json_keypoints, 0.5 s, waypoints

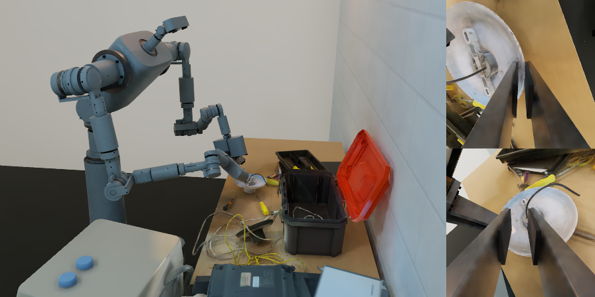R 458 66 100, 16 82 -55, 83 -41 -38, 19. L 415 126 57, 32 -10 -94, -89 31 -33, 7. Camera 996 -1680 878, -32 88 -34, 94 34 0
{"right": {"points": [439.1, -32.5, 165.5, 442.0, 74.2, 107.3, 474.4, 58.0, 92.3]}, "left": {"points": [376.6, 138.4, 170.2, 402.9, 130.5, 52.7, 426.6, 122.3, 61.5]}}

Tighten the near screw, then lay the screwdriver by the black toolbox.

{"right": {"points": [427.5, -145.5, 134.1, 417.0, -33.9, 85.2, 462.2, -42.5, 78.1]}, "left": {"points": [375.7, 138.1, 168.3, 404.0, 129.5, 51.6, 421.8, 123.2, 58.1]}}
